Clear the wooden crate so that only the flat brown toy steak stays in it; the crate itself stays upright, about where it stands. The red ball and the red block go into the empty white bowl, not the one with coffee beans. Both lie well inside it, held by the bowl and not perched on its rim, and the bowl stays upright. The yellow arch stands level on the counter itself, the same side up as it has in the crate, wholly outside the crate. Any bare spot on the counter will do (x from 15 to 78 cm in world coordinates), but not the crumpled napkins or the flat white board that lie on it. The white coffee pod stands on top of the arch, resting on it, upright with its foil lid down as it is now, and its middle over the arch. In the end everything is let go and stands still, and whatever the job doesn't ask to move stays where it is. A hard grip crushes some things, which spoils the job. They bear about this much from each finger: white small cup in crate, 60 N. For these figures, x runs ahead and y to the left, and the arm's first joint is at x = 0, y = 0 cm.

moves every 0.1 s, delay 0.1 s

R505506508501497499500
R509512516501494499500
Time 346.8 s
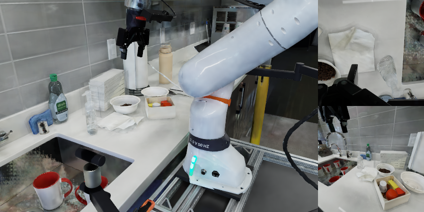C523 R473559475485599500445491417089e575488398

R516520527502490498500
R520525536504488498500
R521527539504487497500
R521528540504487497477
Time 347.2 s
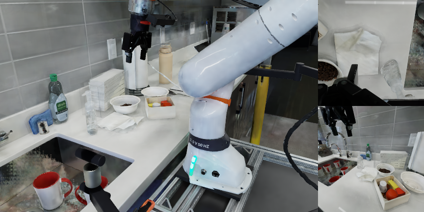C523 R477564481487599499452493413089e574486400

R522528541505487497477
R522528541505486497479
R523529541505486496489
R524529541505486496500
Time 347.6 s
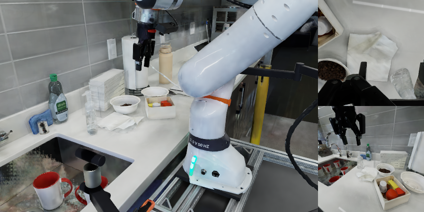C523 R483572491489599501463497407067e571483404

R524528542505486496500
R524528542505486497500
R524528542504486497500
R524528542504486496500
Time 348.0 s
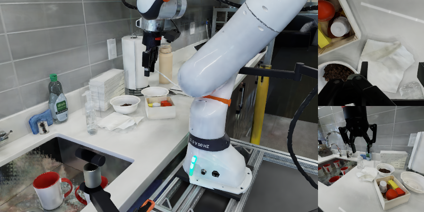C523 R489580501492600503476501403065e566480410

R524527543505486496500
R524526544505485496500
R524525545505486495500
R524526545505486495500
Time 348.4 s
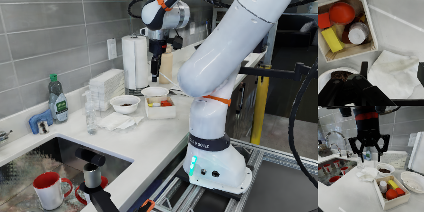C523 R495589511493600505489505401065e561477417

R523528545505485495500
R522529544505485495500
R515521533504489496500
R512521528504490496500
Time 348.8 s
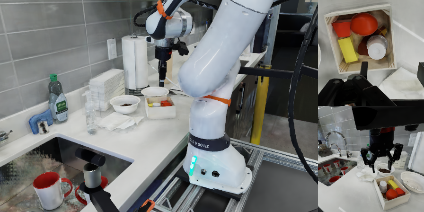C523 R502597521495600508502508400065e554475425

R508520523503491496500
R507520521503491497500
R507519520503492498500
R506516518503493498500
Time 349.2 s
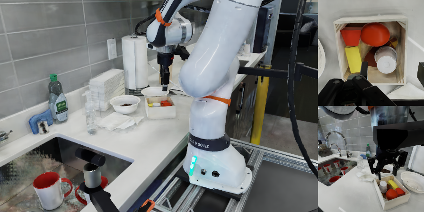C523 R505604526497599510510510401065e548474431

R504513515502495499500
R501510512501497500500
R500509510
R500508509
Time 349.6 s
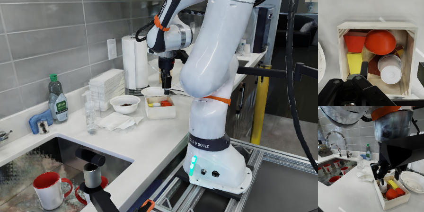C523 R506608528498599511514511402065e543474435

R500508509
R500507508
R500504508
R499502507
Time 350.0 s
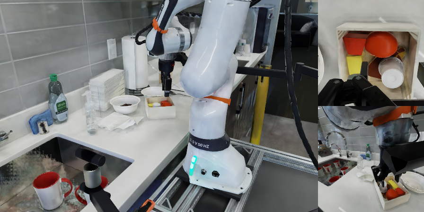C523 R506611529498599510515510402065e540474437

R499499507
R499498507
R499497507
R499497507
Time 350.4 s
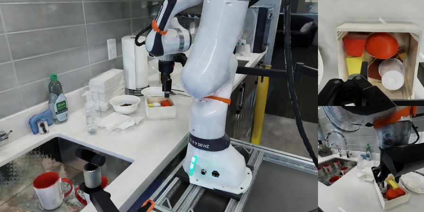C523 R506612529499599510515511402065e539474438

R499498505
R500499503
hold
hold
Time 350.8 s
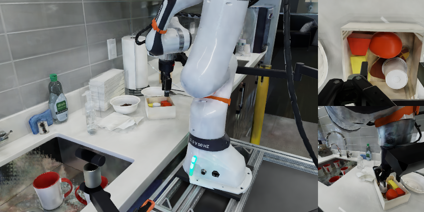C523 R506611531498599511515512402065e539474438

hold
hold
R501508501
R503516501
R504526502
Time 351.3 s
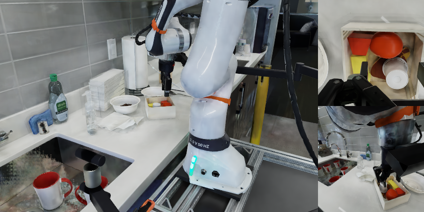C523 R506612531497599512515512402065e537474439

R505531501
R505530500
R504528499
R503524499
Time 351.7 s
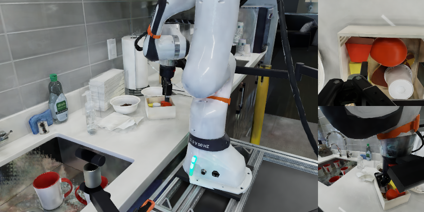C523 R507619532496599511515512402065e529475443

R501519499
R499516499
R499512500
R499511501
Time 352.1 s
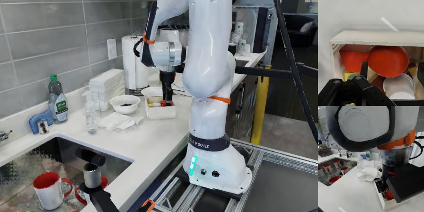C523 R507625532498599512515512402065e522477447

R500510501
R500511501
R500508501
R500506500
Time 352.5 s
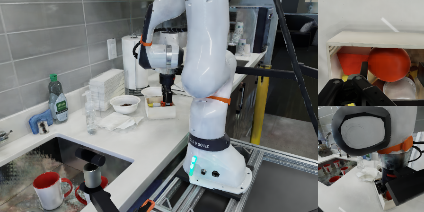C523 R507627532498599512515512402065e518478449

R500503500
hold
hold
hold
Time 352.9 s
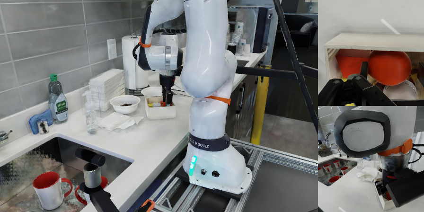C523 R508629532499599512515512402065e517479450

hold
hold
hold
hold
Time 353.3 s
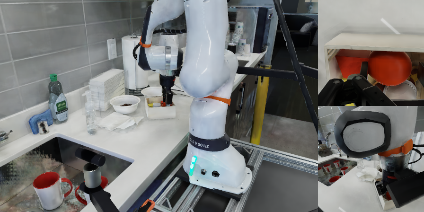C523 R508629532498599511515512402065e517479450

R499499500500499500460
R499499500500499500460
R499499499500500500460
R500500497500500500460
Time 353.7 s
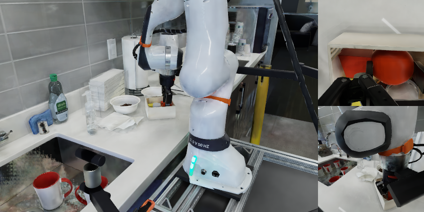C523 R507628533498599512516512402051e517479450

R501502495499500500460
R501502495499500500460
R500502495499500500460
R500501496
